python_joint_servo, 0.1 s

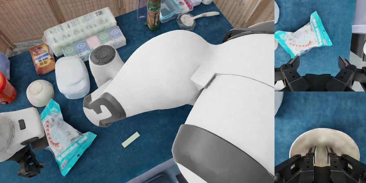R joints 42 20 -15 -138 13 156 -30, 445 -40 32, 0 0 -100, 2 -100 0, 22. L joints -44 -49 39 -160 31 114 14, 318 223 245, 0 0 -100, -100 0 0, 82. Camera 136 4 836, 35 -16 -92, -42 -91 0
right.servo_j([0.739, 0.347, -0.265, -2.408, 0.219, 2.730, -0.516])
right.gripper.move(0.022)
left.servo_j([-0.776, -0.863, 0.677, -2.790, 0.545, 1.990, 0.242])
left.gripper.move(0.082)

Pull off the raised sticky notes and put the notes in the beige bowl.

right.servo_j([0.749, 0.326, -0.278, -2.411, 0.203, 2.713, -0.496])
